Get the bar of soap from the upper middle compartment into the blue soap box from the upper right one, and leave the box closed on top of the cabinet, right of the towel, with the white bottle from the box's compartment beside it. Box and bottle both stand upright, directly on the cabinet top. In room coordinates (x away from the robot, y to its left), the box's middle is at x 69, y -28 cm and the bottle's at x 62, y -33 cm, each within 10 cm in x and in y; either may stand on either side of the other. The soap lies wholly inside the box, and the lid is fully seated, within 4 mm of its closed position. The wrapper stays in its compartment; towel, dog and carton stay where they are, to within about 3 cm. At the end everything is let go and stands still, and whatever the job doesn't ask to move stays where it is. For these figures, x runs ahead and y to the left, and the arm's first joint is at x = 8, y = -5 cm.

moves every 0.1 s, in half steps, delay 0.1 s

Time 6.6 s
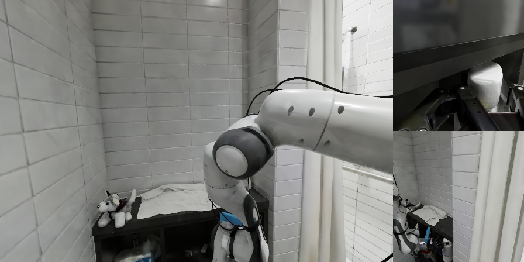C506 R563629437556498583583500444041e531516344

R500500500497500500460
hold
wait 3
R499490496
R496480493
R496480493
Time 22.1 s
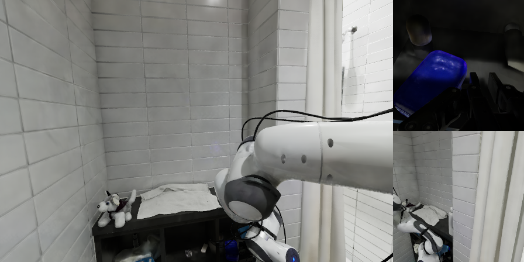C506 R556670443473551582595499532019e534536345

R495484497501494504500
R486466502503496503500
R481456503503500503506
R482452500501506501506
R488464495501520501521
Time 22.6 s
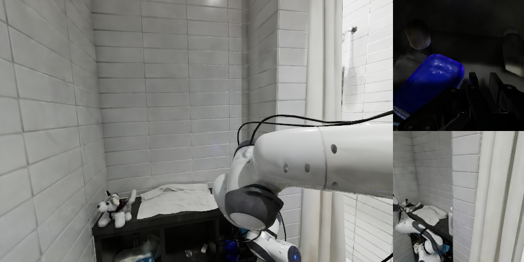C506 R555668445471550582594499533023e532538341

R492476491500534500517
R495488486501544501531
R493500483501546499522
R491506484500548497532e510462526
R494510487500548497523e518464535
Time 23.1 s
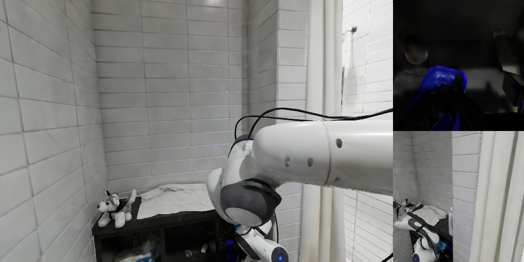C506 R554665444489550586599501513059e529534339

R498508491500542497524
R503504497499536499515
R508500503497526497507
R511498503497516497500e522474537
R511498503497510497500
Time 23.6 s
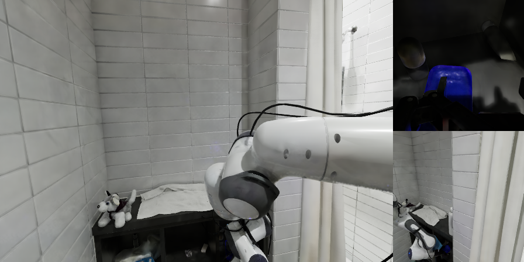C506 R551667442506549587600502492088e530532341

R511498501497508497500
R511496501499506496500
R508496500499506496500
R506494500499504496500
R504494502
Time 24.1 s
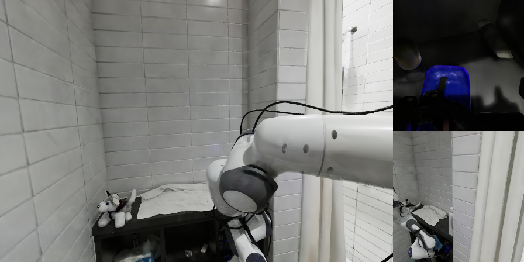C506 R552667442509550586599502489088e531530344

R503494500
R503496497
R502500496
R502500496
hold
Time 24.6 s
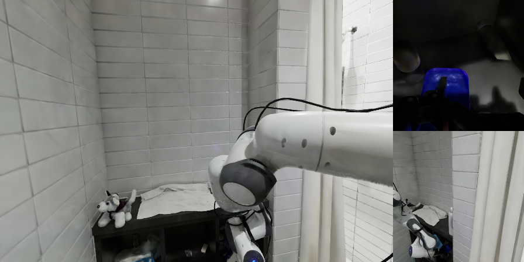C506 R553667442510551585599500488088e533528346

hold
hold
hold
hold
hold
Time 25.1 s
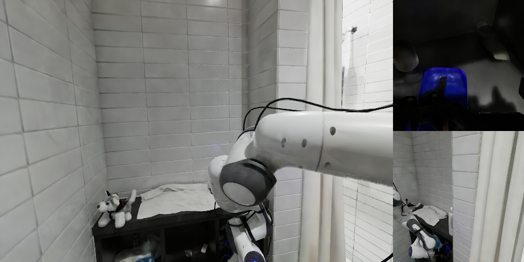C506 R553667442511551586599500488088e533528345

hold
hold
hold
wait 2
R495500497506494500500
R486500494508490500500
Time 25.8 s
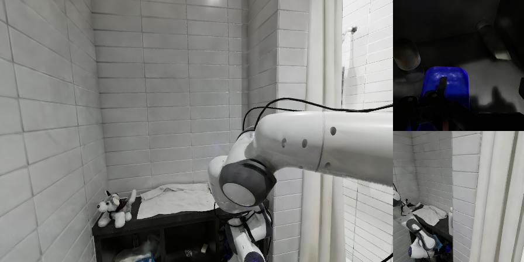C506 R552666442510550586599500488088e532528345

R477502486511482501500
R469506480513478502500e491512484
R465510475514474504500e492514485
R463512474512474505500
R465512475512474505500
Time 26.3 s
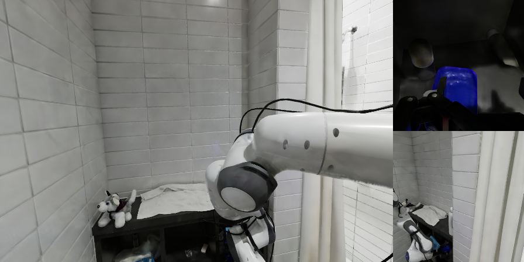C506 R549665440502542591600499498088e530530342

R462512478511472503500
R460512476511472503500e499522493
R459514475510470505500e503522497
R463516477510474505500
R470516481508476506500
